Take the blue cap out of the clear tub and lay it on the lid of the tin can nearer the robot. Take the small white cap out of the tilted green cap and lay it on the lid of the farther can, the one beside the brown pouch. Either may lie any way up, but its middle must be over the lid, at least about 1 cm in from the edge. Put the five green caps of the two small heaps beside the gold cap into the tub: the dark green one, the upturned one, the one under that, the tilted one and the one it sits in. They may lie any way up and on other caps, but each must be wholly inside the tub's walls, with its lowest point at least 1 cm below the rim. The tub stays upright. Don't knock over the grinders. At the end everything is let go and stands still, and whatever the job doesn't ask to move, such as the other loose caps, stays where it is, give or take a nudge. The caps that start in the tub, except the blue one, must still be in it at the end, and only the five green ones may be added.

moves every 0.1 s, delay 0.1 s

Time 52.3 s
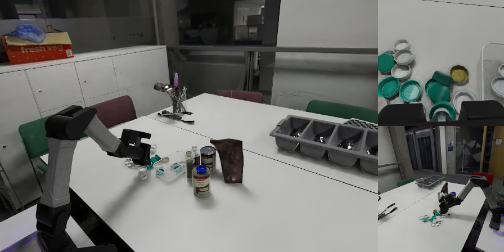C524 R447656485538558572589499455013

R500499500500500500509
R500499500500500500509
R502480500503501499509
R503461501505501498509
R509448499505503498509
R516436498506505498509
R521445500505507498509
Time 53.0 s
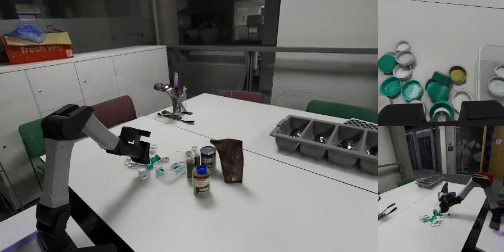C524 R447652483538558572589499454013

R520459502503507499509
R515475501501506500509
R511483498499505501509
R512484498499505501509
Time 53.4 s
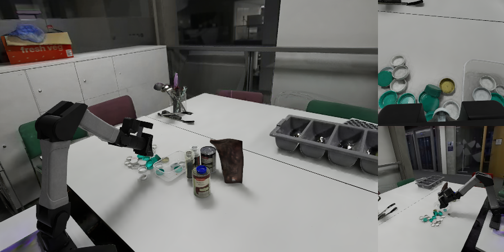C524 R452643483541557571587498451013

R514482500501506501509
R514481502501506500509
R511484502502505500509
R508486503502504500509
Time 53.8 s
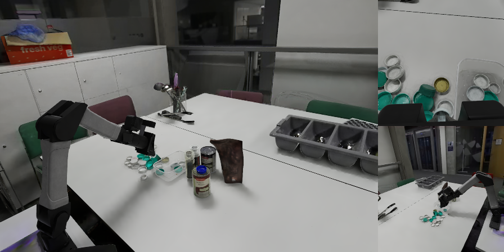C524 R454642482543560568585498448013

R506488503503503500509
R506488504503503500509
R506487505503503499509
R506486505504503499509
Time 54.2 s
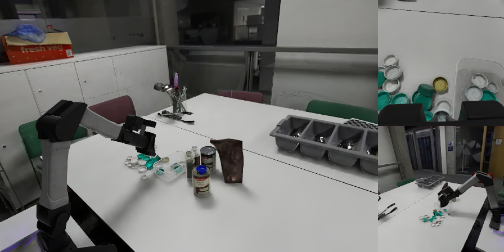C524 R455642482543561567585498448013

R505487505504503499509
R503491503503502500509
R502493502502501499509
R502494502502500499509
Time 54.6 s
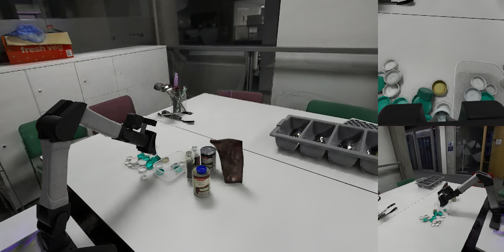C524 R456640482544560567584499446013

R501495501501500499509
R501495501501500499509
R501495501501500499509
R500495501501500499509
R500496501501500500509
R500496501501500500509
R500496501501500500509
R500496501501499500509
R500497501501500500509
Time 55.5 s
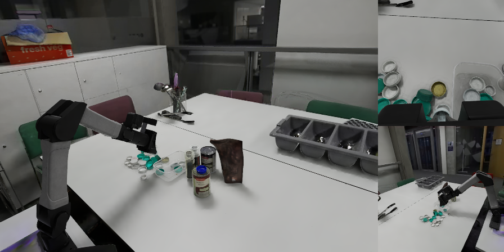C524 R456639483545559567584499445013

R500499501500500500509
R499500500500499500509
R499501500500499500509
R499502499500499500509
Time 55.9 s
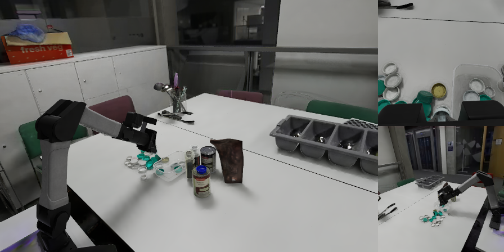C524 R456638483545558567583499445013

R499502499500500500509
R499502499500500500509
R499502499500500500509
R499502499500500500509
R499502499499500500509
R499502499499500500509
R499503499499500500509
R499503499499499500509
R510483499501503500509
R522463499502506499509
R534452498502509499509
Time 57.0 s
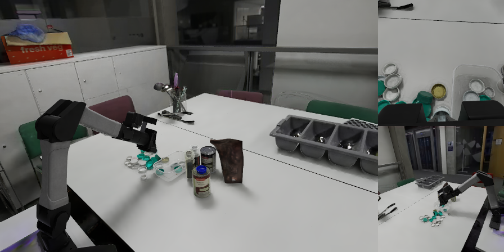C524 R457637483546559567583499444013

R542447500502511499509
R542458497500512500509
R538475492495512503509
R535492490492512505509
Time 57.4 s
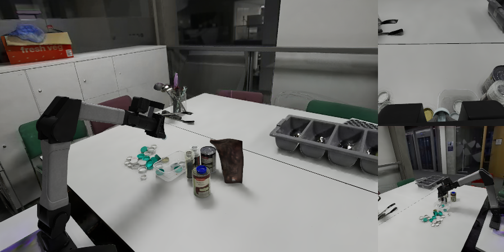C524 R471618485554551566577500437013

R535506490490512507509
R535517489489512508509
R535521488489511508509
R537519487490512507509
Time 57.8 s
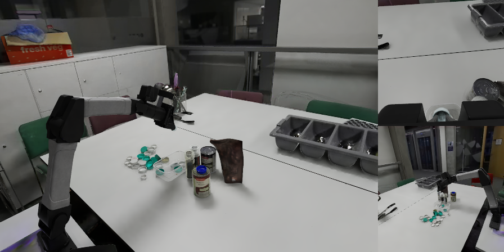C524 R483609484561552560570500429013

R538515488492512506509
R541517488494512505509
R543521487494513504509
R533525488494511504509
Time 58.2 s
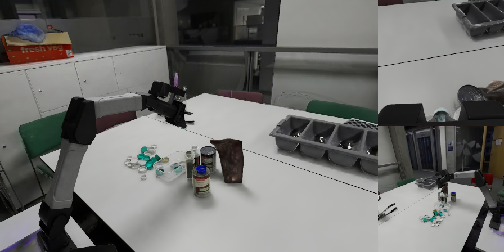C524 R496607482566554552562500421013

R532534488494511504509
R532540489495511504509
R535541491496511504509
R533543492496510504509
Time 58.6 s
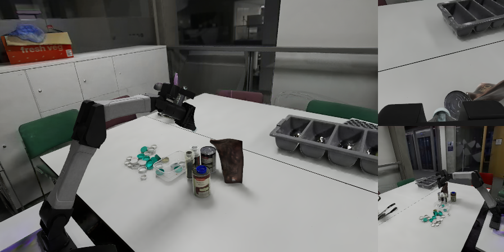C524 R507610479571554545554499416013

R527541493496509504509
R519538495496507504509
R513534497496506503509
R511530498497505503509
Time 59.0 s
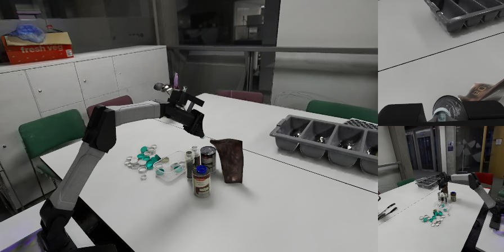C524 R514618477573556538547498412013

R509528498497504503509
R508527498497504503509
R507528498497503503509
R507528498497503502509
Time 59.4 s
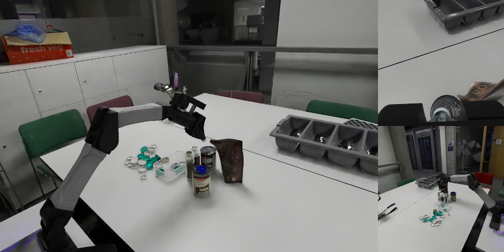C524 R516621477574557536546498411013

R507529499497503502509
R507529499497503502509
R506529499497503503509
R505528498497502503509
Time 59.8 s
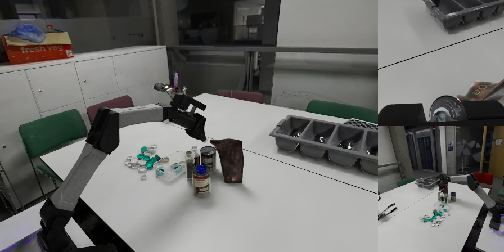C524 R516622477574557535545497411013

R505525498498502503509
R505522498498502502509
R504522499498502502509
R504522499498502502509
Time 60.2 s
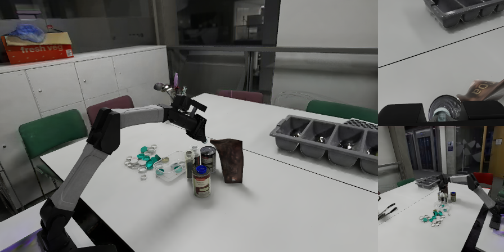C524 R517624477574557535544497410013

R503522499497502503509
R502517498498501502509
R501506498499501501509
R500495499500500500509
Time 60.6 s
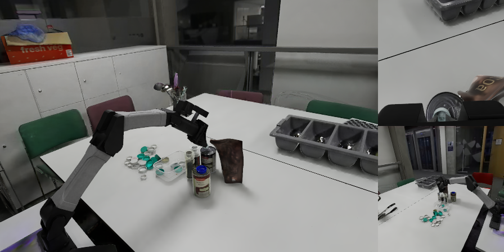C524 R517631477573560533543496410013

R500492500501500499509
R499492500501500499509
R499493500500500499509
R499493500500500499509
R499493500501500499509
R499493501501499499509
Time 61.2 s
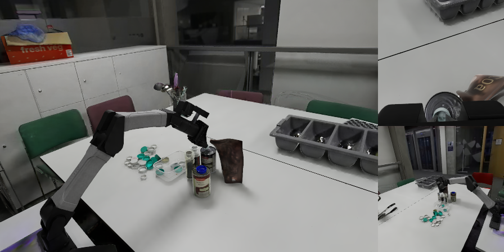C524 R518631476573560532543496410013

R499493501501499500509
R499493501501499500509
R499493501501499500494
R499493501501499499494
R499493501
R499494501501500499507
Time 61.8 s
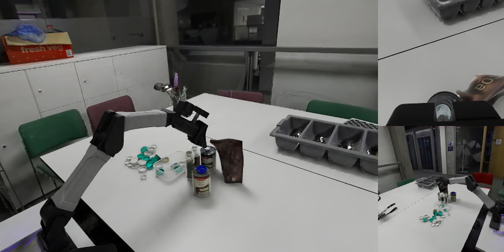C524 R518631476573560532543496410002

R499497501
R499502501
R500500500
hold
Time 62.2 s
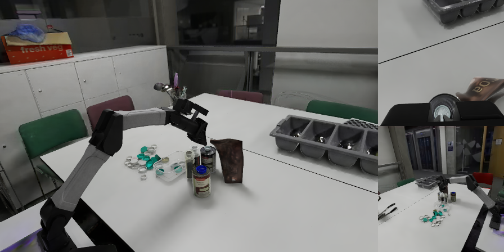C524 R518628476574559533543497410004

hold
hold
R498478502502499498513
R495457503504498495513
R489446506505495494507
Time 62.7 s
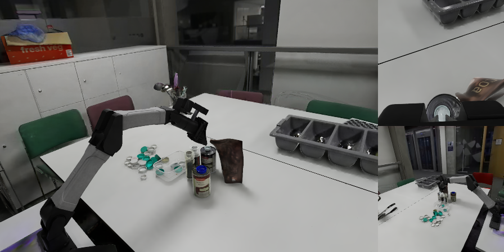C524 R518626476574559533543497410015

R484439508506493492500
R474448513505490494500
R463464518501487497500
R466487517498488500500
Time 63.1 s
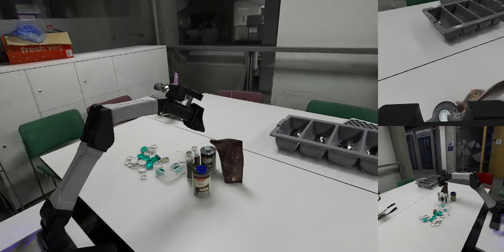C524 R514607477576551540547500411016

R462508515494488505500
R458522510491489508500
R460525505490491509500
R456523504490491508500
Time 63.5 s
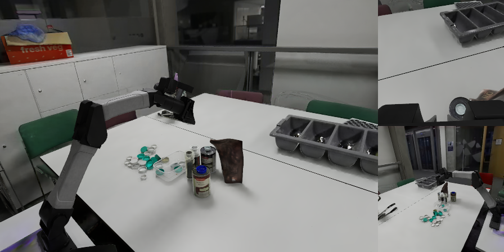C524 R503604483571552548556500417016

R454520505492490507500
R464516502494492505500
R467516501496493503500
R469517501497493502500
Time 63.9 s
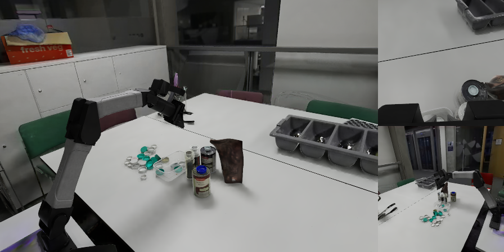C524 R491608484563560550563500422016

R468521501498492501500
R468518506500491499500
R469517508502490498500
R470516509503490497500
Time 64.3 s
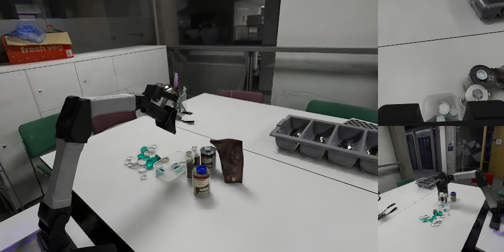C524 R480615482557564551567499426016

R470517509504490497500
R470519509505490496500
R469524510504489497500
R469527510503489497500
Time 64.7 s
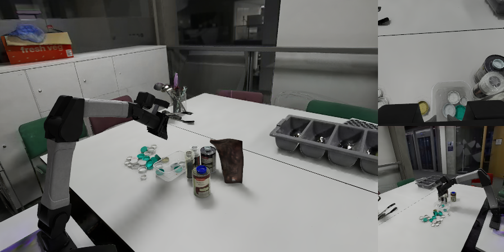C524 R470622482552563557574500432016

R476521510503491497500
R478524509502492498500
R479526508502492499500
R478529506502492499500
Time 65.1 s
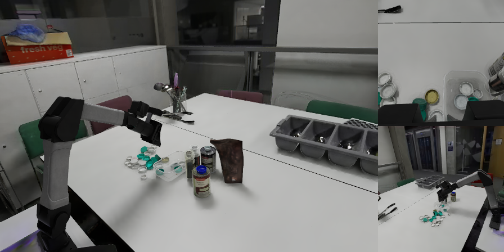C524 R461630483547564561579500439016

R483523505501493499500
R485522505501494499500
R489519507501495498500
R490524505500496499500
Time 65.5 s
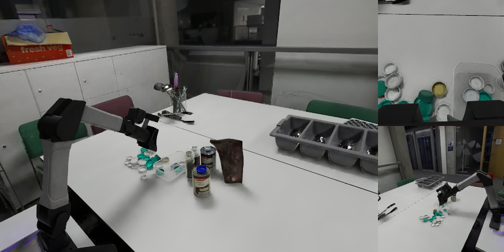C524 R456637484544564563582501443016

R489527502498496500500
R490528501498496500500
R492527500497497500500
R493528500497497500500
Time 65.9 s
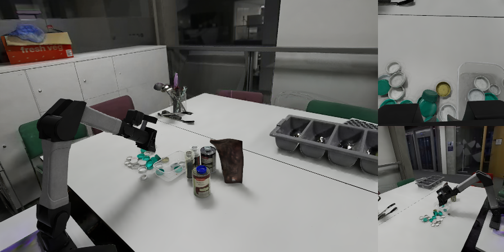C524 R454638485543562566583502444016

R494529500496497501500
R494532499496497501500
R493535498495497501500
R493535497495498501500
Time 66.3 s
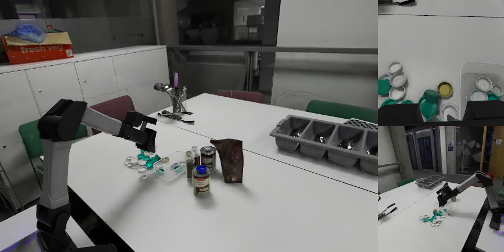C524 R454640485542562566584502445016

R493532497495498501500
R494528498495498501500
R495525498496498501500
R495524498496498501500
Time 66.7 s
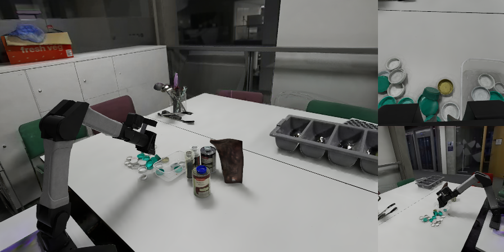C524 R453642485542563566584502445016

R495524498496498501500
R495524497496498501500
R495522496496498501500
R496515497497499500500
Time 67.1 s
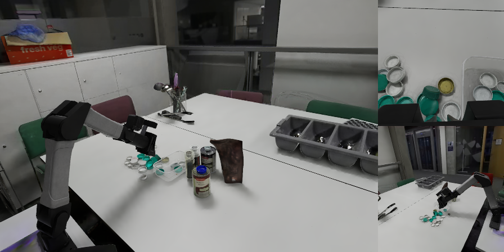C524 R453646485541564565584501446016

R499504500
R501497502
R502496502
R502497500
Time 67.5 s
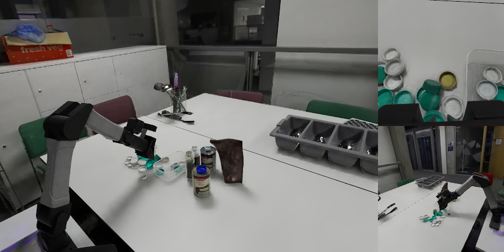C524 R452649484540565565585501447016

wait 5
R501505497498500501500
R501509496497500501500
R501513495496501502500
R500516495496501502500
R500518494495501502500
R500519494495501503500
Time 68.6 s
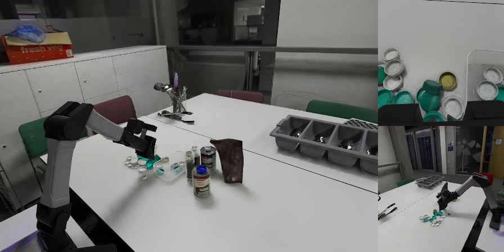C524 R452650485540565564585500447016

R501517494495501502500
R500516494496501502500
R500515495496501502500
R500513495496501502500
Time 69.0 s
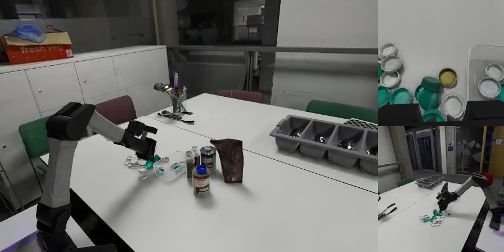C524 R451652484539567563585500447016

R500512495496501502500
R501511495497501502500
R501509496497501502500
R501509496497501502500
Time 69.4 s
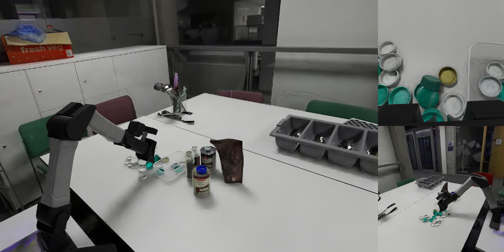C524 R451653484539568563585500447016

R500509496497500502500
R500508497
R500504498
hold
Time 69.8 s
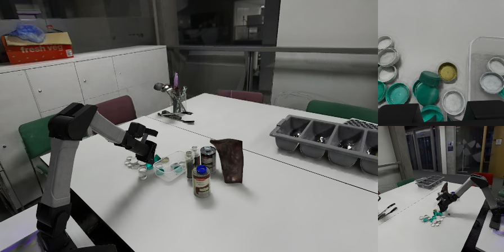C524 R451656483538570561585500447016

R502497502
R503496502
R503496503
R502497502
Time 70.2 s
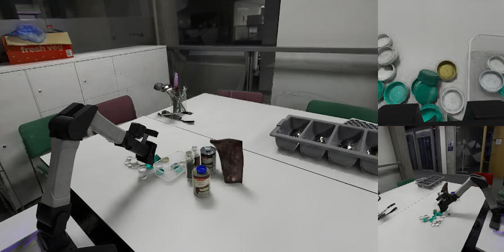C524 R451656482538571560585500447016

R500498502
hold
hold
R499499501500500499484
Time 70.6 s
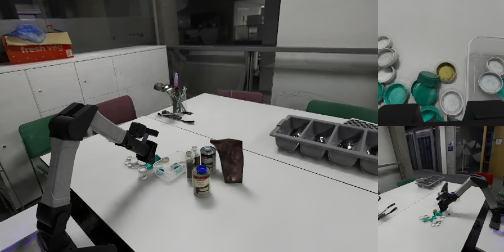C524 R452656483538570560585500447016

R499499501500500499484
R499499501500500499495
hold
hold
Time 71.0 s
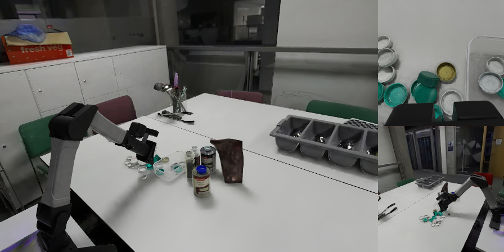C524 R452656483538570560585500447001

hold
R503479502503500499500
R505459504506500497500
R513446504505500498500
R519434505506500498500
R536435504505500498500
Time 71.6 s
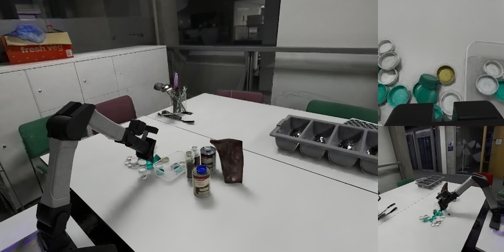C524 R453650484538569561585500447001

R545446498
R545469493
R541489491496498501500
R534507493494497502500
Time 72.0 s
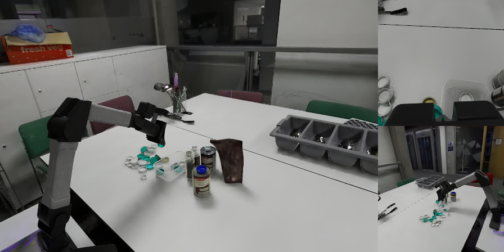C524 R470629486544561566583500444001

R527530496492496504500
R524539499492496505500
R524540502494497505500
R516528502496497504500
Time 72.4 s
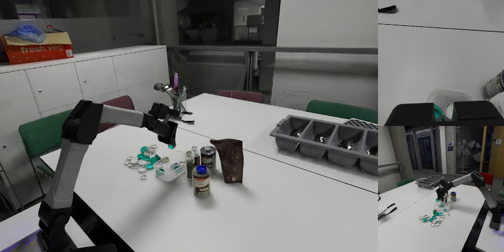C524 R481635486542565563584499445001

R511524502497498503500
R507521503498498502500
R506521505
R506523504
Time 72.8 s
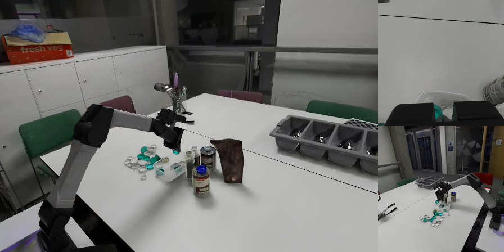C524 R485643487540568561584499446001

R506521503
R506512503
R507506504
R506504504502500499500
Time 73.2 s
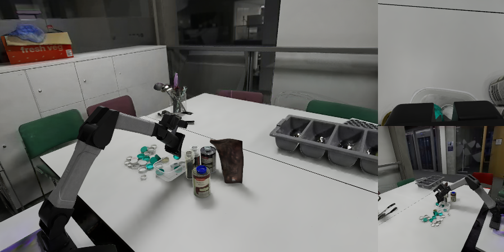C524 R485649487538571560585499447001

R506506504
R505510503
R504512502
R504511501500500500500
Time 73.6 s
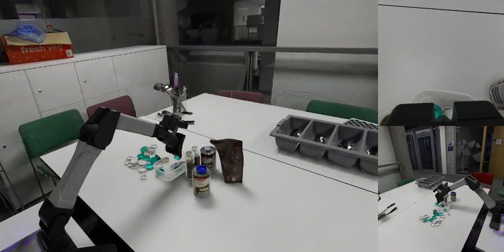C524 R486651488539570560585499447001

R503508501
R503506500
R503504501
R503503501
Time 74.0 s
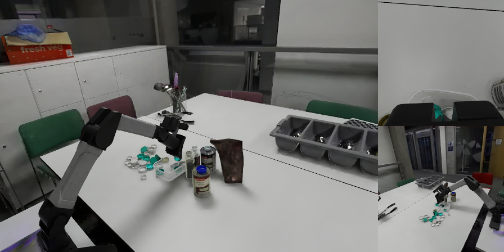C524 R486652488538570560585499447001

R504503501
R503503501
R503503501
R503501500
R502500500
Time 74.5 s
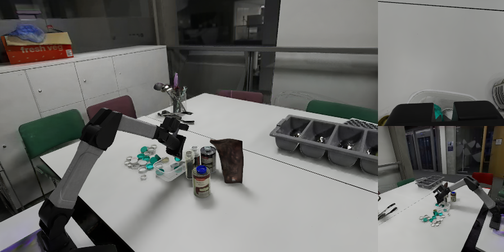C524 R487653488539570560585499447001

hold
hold
hold
hold
